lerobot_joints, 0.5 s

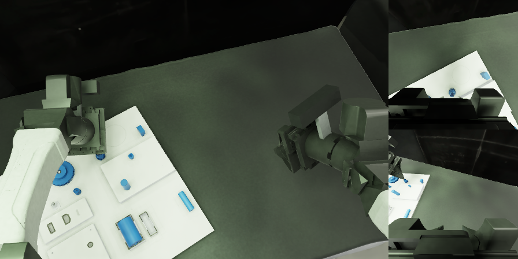R joints -13 73 49 -21 -25 -23, 331 -268 134, 72 27 -64, 35 -94 0, 48. L joints -13 128 108 -47 0 0, 474 140 56, 38 -8 -92, -22 -98 0, 37. Camera 140 -7 754, 41 -12 -90, -29 -96 0
{"right_j1.pos": -13.0, "right_j2.pos": 72.7, "right_j3.pos": 49.0, "right_j4.pos": -21.4, "right_j5.pos": -25.1, "right_j6.pos": -22.6, "right_grip.pos": 65, "left_j1.pos": -13.2, "left_j2.pos": 128.0, "left_j3.pos": 107.6, "left_j4.pos": -46.8, "left_j5.pos": -0.1, "left_j6.pos": -0.3, "left_grip.pos": 50}

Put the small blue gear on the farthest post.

{"right_j1.pos": -13.0, "right_j2.pos": 72.7, "right_j3.pos": 49.0, "right_j4.pos": -21.4, "right_j5.pos": -25.1, "right_j6.pos": -22.6, "right_grip.pos": 64, "left_j1.pos": -13.2, "left_j2.pos": 128.1, "left_j3.pos": 107.2, "left_j4.pos": -46.9, "left_j5.pos": -0.1, "left_j6.pos": -0.3, "left_grip.pos": 50}
